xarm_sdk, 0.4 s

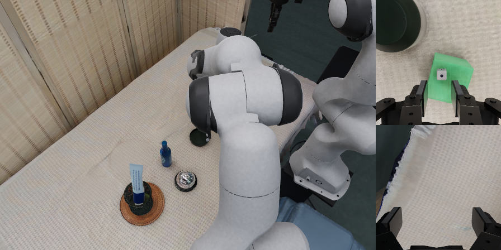R 437 -551 266, 1 1 -100, -48 88 0, 72. L 428 -232 85, 1 0 -100, 7 100 0, 26. Camera 24 422 986, 38 -42 -83, -74 -67 1
right.set_servo_cartesian([437.1, -550.6, 266.3, 179.7, 0.6, -151.2])
right.set_gripper_position(720)
left.set_servo_cartesian([428.4, -231.6, 85.3, -179.8, 0.4, 175.7])
left.set_gripper_position(258)

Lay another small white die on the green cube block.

right.set_servo_cartesian([437.1, -550.6, 266.2, 179.8, 0.6, -151.2])
right.set_gripper_position(722)
left.set_servo_cartesian([413.8, -153.1, 97.1, -180.4, -0.1, 194.1])
left.set_gripper_position(499)
